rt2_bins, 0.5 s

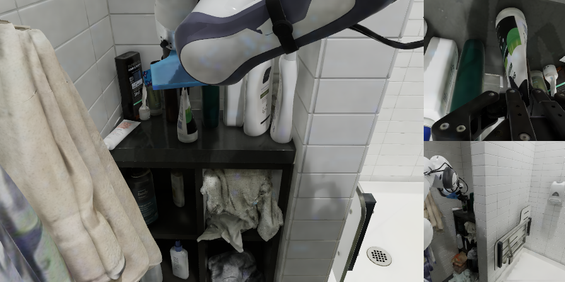R 782 390 252, 55 -5 -83, 8 100 -1, 10. Camera 135 471 522, 83 -18 -53, -22 -98 -1

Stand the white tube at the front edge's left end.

0 128 128 128 128 128 128 255
